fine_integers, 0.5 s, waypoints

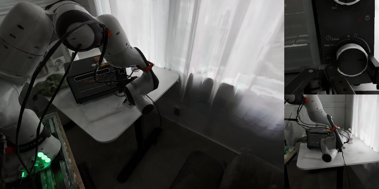R 529 200 68, 14 98 -14, 98 -16 -11, 41. Camera 178 -563 647, 41 65 -63, 82 -57 -6
52896,20003,6821,-14720,-11399,-11667,4128

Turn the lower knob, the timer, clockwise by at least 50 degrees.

52388,18820,7250,-14803,-11198,-11463,5706
